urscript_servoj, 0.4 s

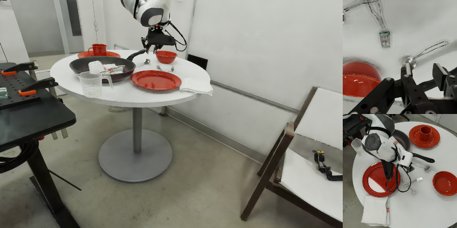R joints -51 70 55 -86 -30 145 -61, 757 -22 110, 28 47 -84, -86 51 0, 36. Camera 29 -756 340, 69 50 -53, 64 -76 11
servoj([-0.8822, 1.2283, 0.9521, -1.5058, -0.5255, 2.5263, -1.0653])
rq_move(153)

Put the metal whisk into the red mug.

servoj([-0.8181, 1.4021, 0.9847, -1.1667, -0.4805, 2.3273, -1.2735])
rq_move(154)
